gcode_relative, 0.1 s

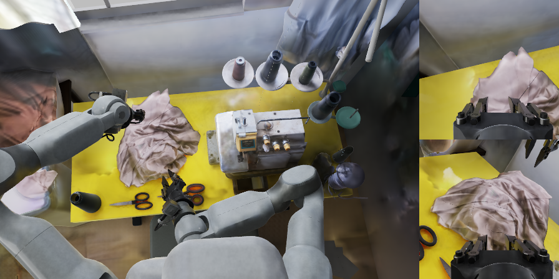R 366 122 113, 71 31 -63, 65 -64 41, 33. L 585 218 182, 40 -6 -92, -19 -98 -2, 39. Camera 111 -22 1324, 30 -2 -95, -5 -100 0

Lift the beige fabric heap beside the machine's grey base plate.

T1 G91 G1 X0.1 Y-1.0 Z-1.8 A0.0 B0.0 C0.0 S34.1
T2 G91 G1 X-0.7 Y-0.5 Z-1.2 A0.0 B0.0 C0.0 S39.7
